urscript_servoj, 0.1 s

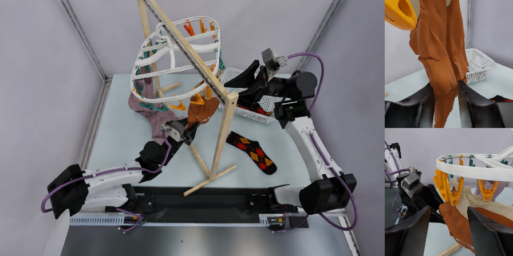R joints 11 74 72 34 -76 32, 250 -84 464, 2 99 13, 100 -2 -1, 54. L joints -58 64 26 57 -18 9, 243 27 309, 74 -60 32, -61 -79 -6, 28. Camera -185 19 967, 51 2 -86, 1 -100 -2
servoj([0.1839, 1.2899, 1.2608, 0.5853, -1.3201, 0.5654]) # right
rq_move(94) # right
servoj([-1.0103, 1.1253, 0.4622, 0.9940, -0.3091, 0.1639]) # left
rq_move(171) # left

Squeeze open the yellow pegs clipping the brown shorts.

servoj([0.1988, 1.3281, 1.1951, 0.7720, -1.2586, 0.7809]) # right
rq_move(92) # right
rq_move(213) # left
